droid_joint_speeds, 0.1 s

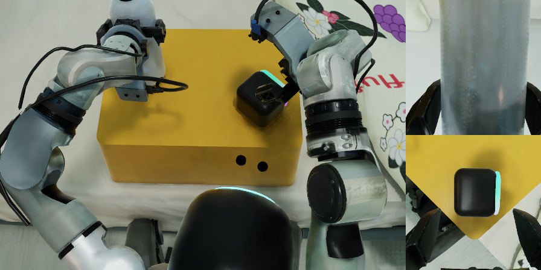R joints -150 -18 -33 111 -76 52 76, 366 -22 785, 25 41 -88, 84 -54 -1, 77. L joints -121 81 -72 14 53 -44 -48, 415 234 804, 83 19 -52, -21 98 2, 73. Camera -1 -3 1351, 39 13 -91, 23 -97 -3

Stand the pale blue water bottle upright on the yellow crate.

[0.00, 0.00, 0.00, 0.00, 0.00, 0.00, 0.00, 0.00, 0.02, -0.02, -0.02, 0.00, -0.06, 0.03, -0.08, 0.58]
